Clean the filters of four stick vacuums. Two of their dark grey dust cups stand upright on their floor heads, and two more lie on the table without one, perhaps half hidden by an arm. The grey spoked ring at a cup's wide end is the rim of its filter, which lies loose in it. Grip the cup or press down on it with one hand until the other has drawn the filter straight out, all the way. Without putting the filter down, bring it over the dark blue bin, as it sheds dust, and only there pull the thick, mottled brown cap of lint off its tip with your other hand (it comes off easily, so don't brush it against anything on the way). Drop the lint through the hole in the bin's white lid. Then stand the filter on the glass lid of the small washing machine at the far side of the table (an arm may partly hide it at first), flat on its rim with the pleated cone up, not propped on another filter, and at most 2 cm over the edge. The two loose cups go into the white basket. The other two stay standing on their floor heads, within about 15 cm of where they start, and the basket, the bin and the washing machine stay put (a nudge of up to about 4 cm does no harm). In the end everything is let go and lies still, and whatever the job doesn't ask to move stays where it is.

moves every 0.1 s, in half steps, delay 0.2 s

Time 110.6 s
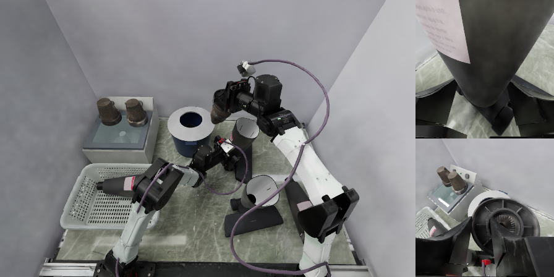C551 R511617393435516575576524561033 L537692390582503557556513418087

R418460532539486516490 L455500467
R420464531537486517490 L437490452
R449452524535492516490 L446470459505500496500
R470440518533494516490 L447418467516500490500
R486428515532496514490 L451382472525498487500
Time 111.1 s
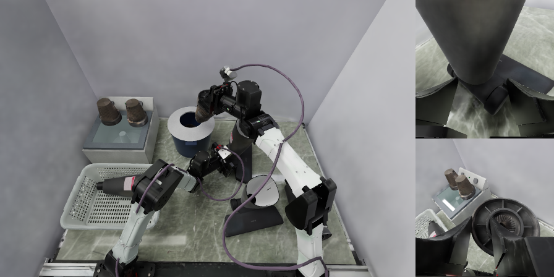C551 R496622397429508570569522569032 L532701384582511557556510418087

R492426513530498515490 L454390469526500489500
R494434513527498512490 L449386475528500490500
R496442512523500511490 L444388483528498490500
R498446511522500509490 L432392481527498493500
R498446511522500509490 L442404486523498494500
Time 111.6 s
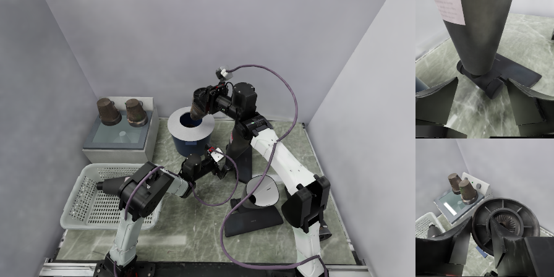C551 R493621398427503569568520571032 L525691378581505558557515419087

R499446511522500509490 L441402495525500494500
R499448511520500508490 L437410500525500494500
R501452508519500506490 L425416502525500494500
R502462506515500506490 L435426501521500495500
R503476503510500503490 L436424505523502494500
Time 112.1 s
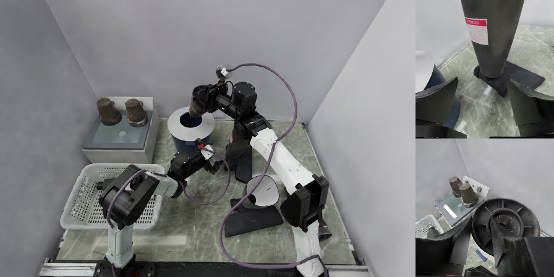C551 R493618399427498568567519572032 L515678379579497561560522423087

R503490503 L435424507524502496500
R503500503 L424426511524502496500
R503504503 L433434508520500497500
R503508503 L436432509520502497500
R503508503 L438430510523504499500
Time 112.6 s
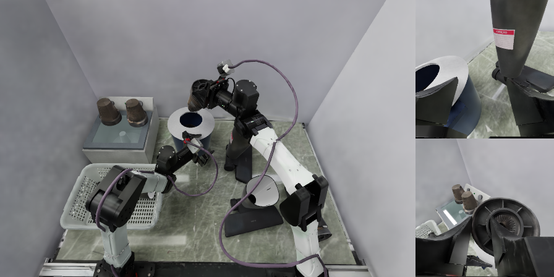C551 R492613399427492568566517573032 L502668384577489563563527427087

R503508503 L431424519525504498500
R503508501 L439424519525502498500
R501506502 L446410520527502497500
R500506500 L457412517527506497500
R500506500 L458412519525506500500
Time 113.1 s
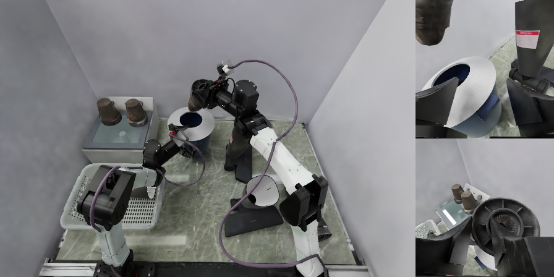C551 R492614399427492568566516573032 L490662390576484564565532431087

R502504499 L458420519523504499500
R500504500 L467436513519504500500
R500504500 L477450508515506499500
L484460508511506501500
L484468508509504501500
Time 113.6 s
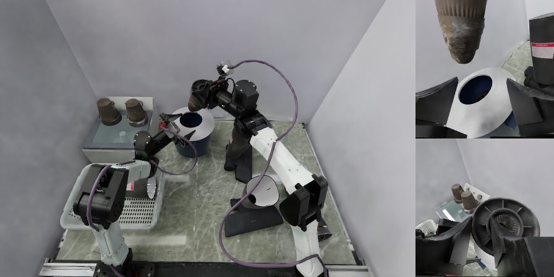C551 R492614399427493568566516573032 L484650395576476561564540435087

L484478508506502500500
L484488508
L482492510502502499500
L483490512
L482490510502502499500
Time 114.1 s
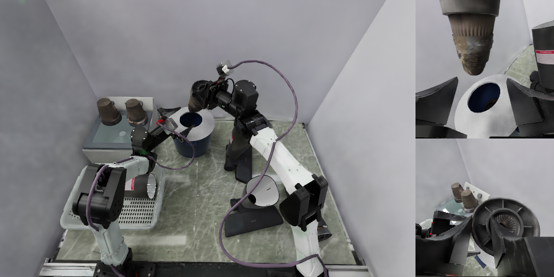C551 R492615399427493568566516573032 L483644397577473558563545437087

L487494504
L488498502
L490502501
L488502502
L488502502
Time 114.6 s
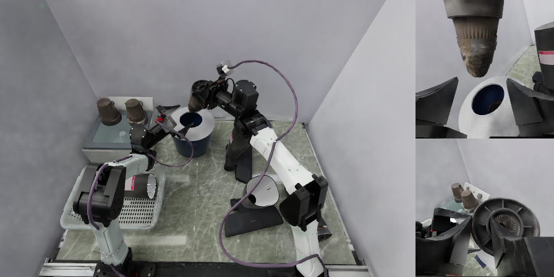C551 R492614399427493568566516573032 L482642398578472556562546437087

L488500502
L490500501
L494500500
hold
hold
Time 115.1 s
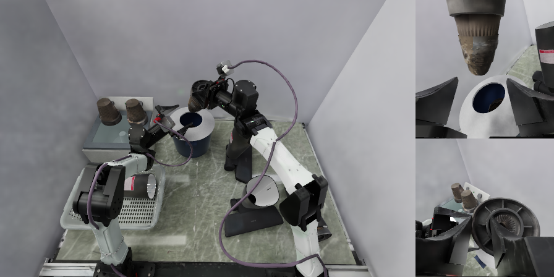C551 R492614399427493568566516573032 L481643398578472556562546437087

hold
hold
L503500508
L507496515501502497500
L519490532503502495500
L531486540501504491500
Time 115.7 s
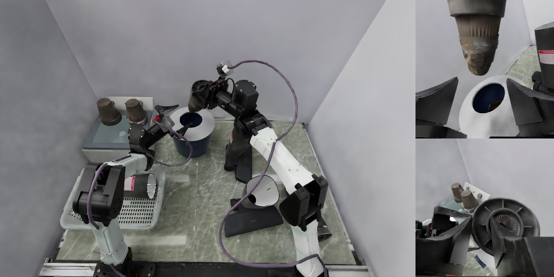C551 R492614399427493568566516573032 L481642399578472556562545436087

L544482544500504494500
L556478540500502494500
L557478531
L554486528495498497500
L537498523491496499500
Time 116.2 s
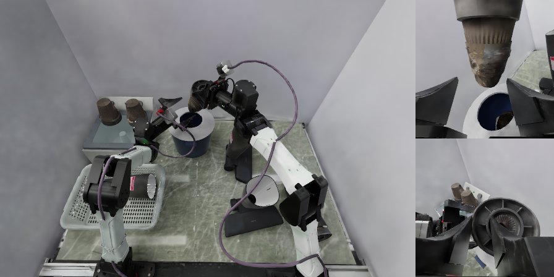C551 R492614399427493568566516573032 L485639407578467553562546437087

L525506523492494501500
L514512516492494501500
L511512513494494500500
L508512510494494502500
L509508508496496501500
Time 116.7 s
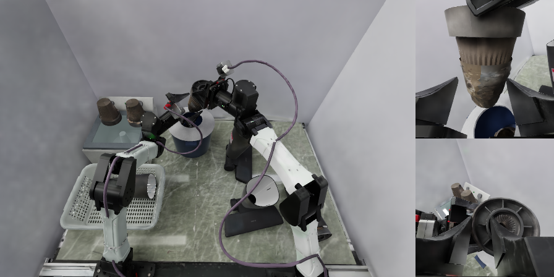C551 R492614399427493568566516573032 L491636409578467552562544435087

L508506506
L508504506
L506506504498496501460
L505504503498496501460
L504502501501498502460
